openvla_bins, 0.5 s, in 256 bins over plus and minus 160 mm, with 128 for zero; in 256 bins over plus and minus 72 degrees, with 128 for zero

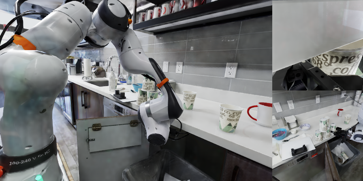R 177 87 822, 29 -30 91, -96 -10 28, 75. Camera 297, 3 -98 -21

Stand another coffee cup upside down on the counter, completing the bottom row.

127 127 128 128 128 128 255
